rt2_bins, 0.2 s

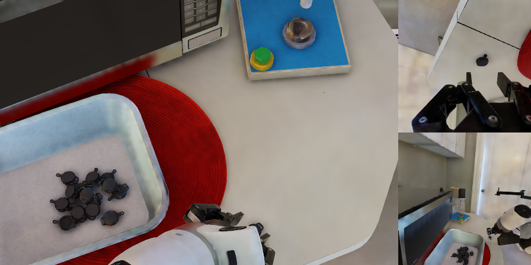R 443 -78 50, 32 -56 -76, 86 51 -1, 46. Camera 162 90 954, 45 -14 -88, -31 -95 0

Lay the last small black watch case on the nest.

0 132 123 119 128 128 128 122
